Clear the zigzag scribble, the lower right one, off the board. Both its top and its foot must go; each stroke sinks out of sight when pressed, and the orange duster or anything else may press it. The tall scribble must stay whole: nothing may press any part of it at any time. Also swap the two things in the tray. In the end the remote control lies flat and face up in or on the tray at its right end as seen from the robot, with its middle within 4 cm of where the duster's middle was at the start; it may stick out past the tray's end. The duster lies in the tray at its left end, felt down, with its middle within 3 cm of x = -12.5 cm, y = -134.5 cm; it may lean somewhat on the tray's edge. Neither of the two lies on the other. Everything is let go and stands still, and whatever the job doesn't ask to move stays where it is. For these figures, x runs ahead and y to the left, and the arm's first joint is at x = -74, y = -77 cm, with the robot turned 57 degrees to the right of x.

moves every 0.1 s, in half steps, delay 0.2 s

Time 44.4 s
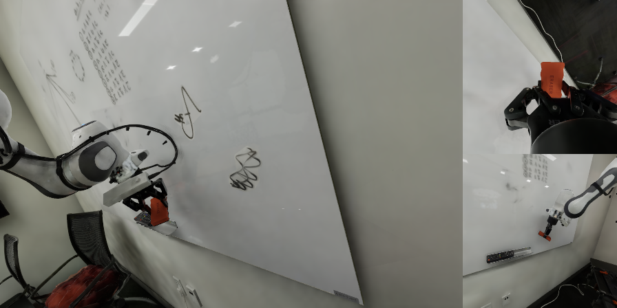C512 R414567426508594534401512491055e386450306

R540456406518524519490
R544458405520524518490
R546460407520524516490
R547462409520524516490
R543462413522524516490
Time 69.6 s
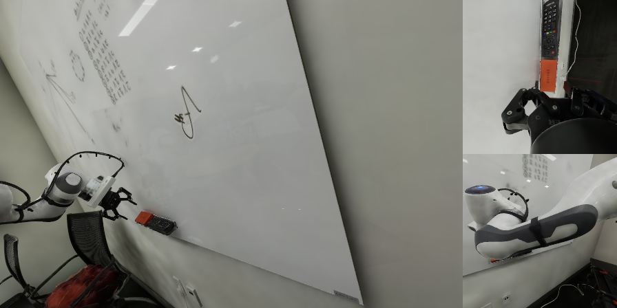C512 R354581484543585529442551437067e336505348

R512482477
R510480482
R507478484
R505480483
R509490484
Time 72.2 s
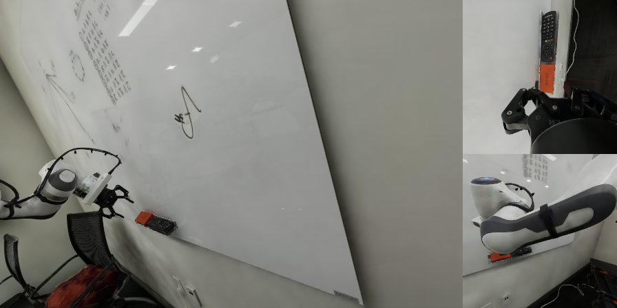C512 R355577480543586529441551437067e333498343

hold
hold
hold
hold
hold
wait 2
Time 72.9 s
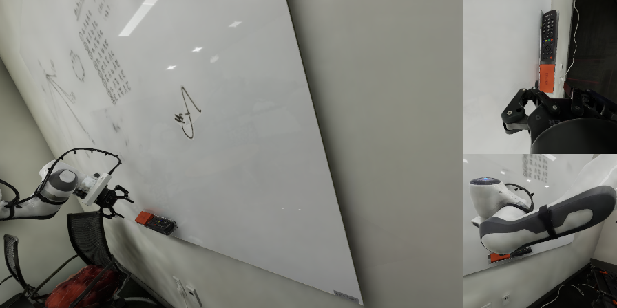C512 R355578480543586529442551437067e333499344

hold
hold
hold
hold
hold
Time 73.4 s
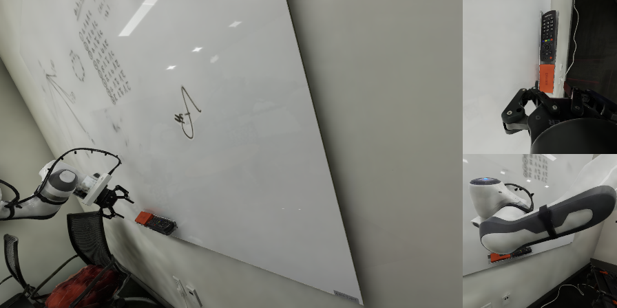C512 R355578480543586529441551437067e333499344

hold
hold
hold
hold
hold
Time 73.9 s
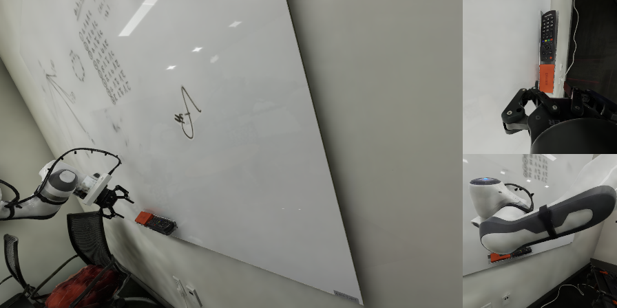C512 R355578480543586529441551437067e333499344

done
